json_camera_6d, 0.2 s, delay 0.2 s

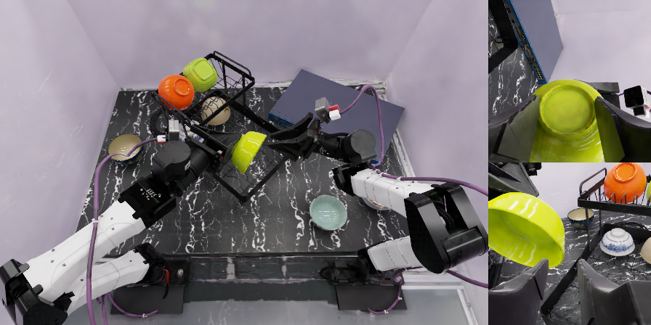R 80 -60 699, -96 -29 -5, 20 -76 61, 31. L -30 -49 679, 48 -62 62, 25 -58 -78, 57. Camera 850, -2 -51 -86
{"right": {"position": [0.080, -0.060, 0.699], "rotation": [0.215, -0.576, -0.789, 0.200, -0.765, 0.613], "gripper": 0.031}, "left": {"position": [-0.030, -0.049, 0.679], "rotation": [-0.841, -0.527, 0.123, 0.248, -0.577, -0.778], "gripper": 0.057}}

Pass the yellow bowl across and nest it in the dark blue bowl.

{"right": {"position": [0.080, -0.058, 0.702], "rotation": [0.207, -0.592, -0.779, 0.202, -0.753, 0.626], "gripper": 0.030}, "left": {"position": [-0.028, -0.052, 0.677], "rotation": [-0.846, -0.518, 0.128, 0.237, -0.579, -0.780], "gripper": 0.041}}
